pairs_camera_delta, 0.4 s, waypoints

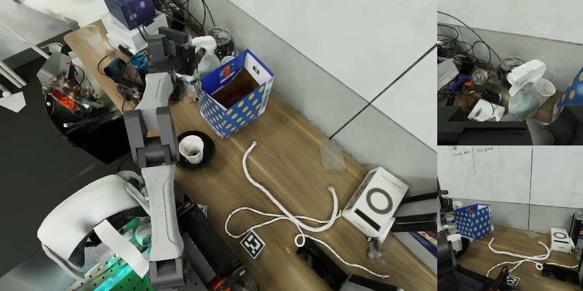R -119 -321 795, 38 -62 69, 91 37 -17, 56. Camera 784, 0 -41 -91

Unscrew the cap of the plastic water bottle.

position x=-1 y=-1 z=-3 rotation rx=+0.2 ry=-0.5 rz=-0.3 grip=-1
